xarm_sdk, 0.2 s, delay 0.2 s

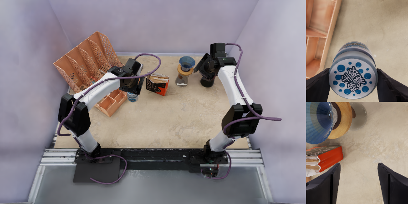R 406 -262 226, 60 2 -80, -46 -81 -36, 54. L 332 111 157, 45 -12 -89, -28 -96 -2, 62. Camera -187 4 955, 49 -1 -87, 0 -100 1
right.set_servo_cartesian([406.1, -261.9, 226.4, -155.6, -28.6, -41.8])
right.set_gripper_position(509)
left.set_servo_cartesian([331.9, 110.5, 156.7, -179.0, -27.6, -16.8])
left.set_gripper_position(582)

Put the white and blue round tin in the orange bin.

right.set_servo_cartesian([402.8, -262.7, 231.6, -155.4, -28.9, -41.7])
right.set_gripper_position(511)
left.set_servo_cartesian([332.8, 164.2, 198.6, -179.6, -29.2, -22.0])
left.set_gripper_position(382)
